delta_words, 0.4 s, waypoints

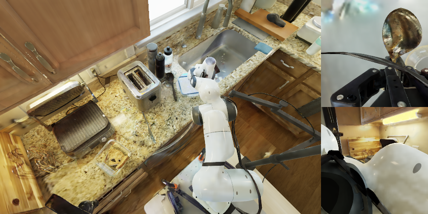R 373 1065 848, 9 94 34, 48 25 -84, 11. Camera 938, 0 89 46, 100 0 0

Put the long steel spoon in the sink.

R left 4 down 5 away 4 tipnear 1 ccw 3 close 8
